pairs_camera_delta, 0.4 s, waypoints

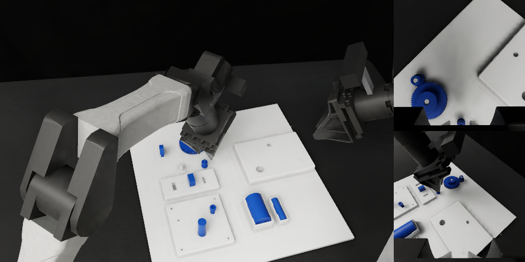R 243 1 774, -75 15 64, 39 -68 62, 24. L 18 48 850, 25 31 92, 85 39 -36, 29. Camera 706, 0 -67 -74

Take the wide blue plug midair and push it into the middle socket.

R: position x=+0 y=+0 z=+0 | L: position x=-3 y=+20 z=+10 rotation rx=-2.3 ry=-0.8 rz=+0.8 grip=-1
